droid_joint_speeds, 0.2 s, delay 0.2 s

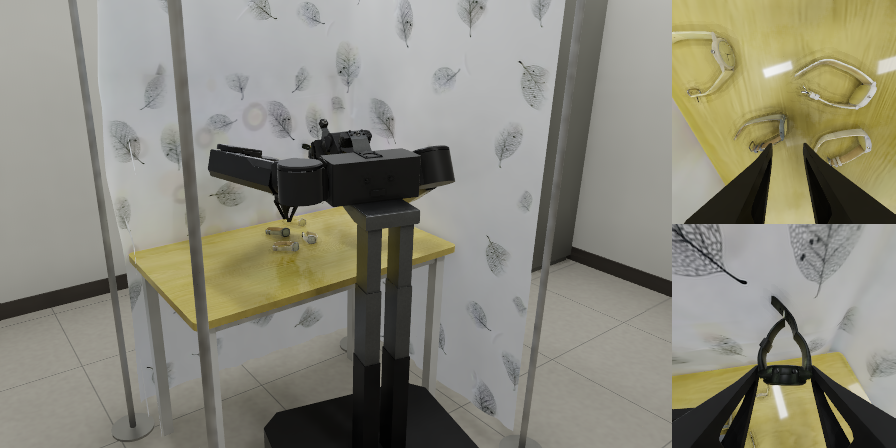R joints -64 16 55 -94 -28 -50 72, 718 -75 278, 88 8 -48, 8 -100 -1, 57. L joints 87 -20 -105 68 83 -33 -70, 629 86 77, 1 -2 -100, -99 -14 0, 35. Torso joints 120. Base. Camera -1331 666 794, 87 -34 -34, -37 -93 0

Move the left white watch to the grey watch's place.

[0.00, 0.00, 0.00, 0.00, 0.00, 0.00, 0.00, 0.63, 0.00, -0.01, 0.02, 0.00, 0.01, 0.00, 0.00, 0.64, 0.000, 0.000, 0.000, 0.00]
